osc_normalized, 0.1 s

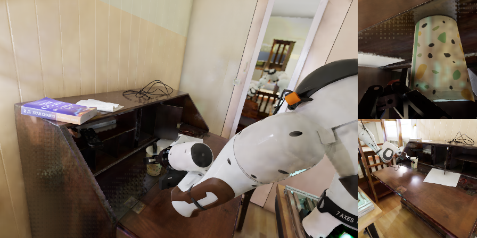R 647 -10 66, 65 -50 -57, 60 80 -1, 81. Camera 353 589 505, 32 -89 -33, -90 -39 17

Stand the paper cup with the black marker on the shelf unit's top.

[0.001, 0.000, 0.026, 0.000, 0.000, 0.000, -0.84]
